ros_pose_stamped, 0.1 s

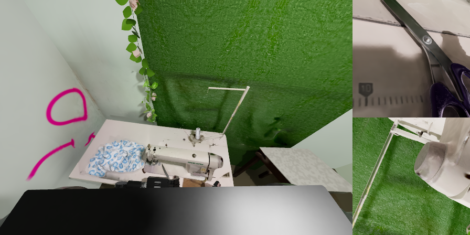R 232 -316 159, 52 5 -85, 57 73 39, 75, tips -29 89 163, -11 167 191, -16 192 168, -14 210 139. L 267 61 15, -57 -44 -69, -65 76 5, 71, tips -30 -96 158, 7 -182 188, -21 -193 156, -22 -208 125. Base. Camera 109 1 972, 65 -1 -76, -1 -100 0
right_pose: {position: {x: 0.2318, y: -0.3159, z: 0.1594}, orientation: {x: 0.349, y: 0.897, z: 0.121, w: 0.243}}
right_gripper: {position: 0.0747}
right_thumb: {thumb_x: -0.0288, thumb_y: 0.0895, thumb_z: 0.1634}
right_index: {index_x: -0.0113, index_y: 0.1666, index_z: 0.1910}
right_middle: {middle_x: -0.0160, middle_y: 0.1920, middle_z: 0.1684}
right_ring: {ring_x: -0.0137, ring_y: 0.2103, ring_z: 0.1392}
left_pose: {position: {x: 0.2673, y: 0.0612, z: 0.0152}, orientation: {x: 0.326, y: -0.859, z: 0.115, w: 0.377}}
left_gripper: {position: 0.0705}
left_thumb: {thumb_x: -0.0302, thumb_y: -0.0957, thumb_z: 0.1576}
left_index: {index_x: 0.0068, index_y: -0.1825, index_z: 0.1875}
left_middle: {middle_x: -0.0205, middle_y: -0.1932, middle_z: 0.1555}
left_ring: {ring_x: -0.0218, ring_y: -0.2082, ring_z: 0.1245}
base: {forward: 0.0000, left: 0.0000, turn_left: 0.000}

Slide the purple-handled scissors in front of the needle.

right_pose: {position: {x: 0.2319, y: -0.3159, z: 0.1596}, orientation: {x: 0.349, y: 0.897, z: 0.121, w: 0.243}}
right_gripper: {position: 0.0739}
right_thumb: {thumb_x: -0.0289, thumb_y: 0.0895, thumb_z: 0.1634}
right_index: {index_x: -0.0113, index_y: 0.1665, index_z: 0.1909}
right_middle: {middle_x: -0.0162, middle_y: 0.1917, middle_z: 0.1682}
right_ring: {ring_x: -0.0130, ring_y: 0.2110, ring_z: 0.1397}
left_pose: {position: {x: 0.2672, y: 0.0464, z: 0.0151}, orientation: {x: 0.369, y: -0.841, z: 0.137, w: 0.370}}
left_gripper: {position: 0.0693}
left_thumb: {thumb_x: -0.0300, thumb_y: -0.0957, thumb_z: 0.1577}
left_index: {index_x: 0.0067, index_y: -0.1830, index_z: 0.1879}
left_middle: {middle_x: -0.0210, middle_y: -0.1927, middle_z: 0.1552}
left_ring: {ring_x: -0.0215, ring_y: -0.2085, ring_z: 0.1247}
